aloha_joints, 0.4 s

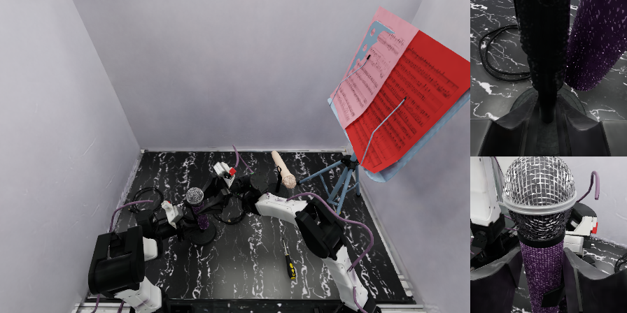R joints 46 132 95 74 -70 35, 264 188 263, -47 86 19, 88 48 3, 39. L joints 16 94 19 49 79 19, 289 213 86, 43 -90 -6, -90 -43 9, 17. Camera -108 71 885, 69 0 -73, 0 -100 0
[0.283, 1.635, 0.329, 0.863, 1.387, 0.339, 0.19, 0.800, 2.301, 1.661, 1.296, -1.230, 0.611, 0.43]

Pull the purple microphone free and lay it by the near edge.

[0.283, 1.634, 0.332, 0.877, 1.394, 0.353, 0.00, 0.802, 2.219, 1.740, 1.146, -1.220, 0.604, 0.00]
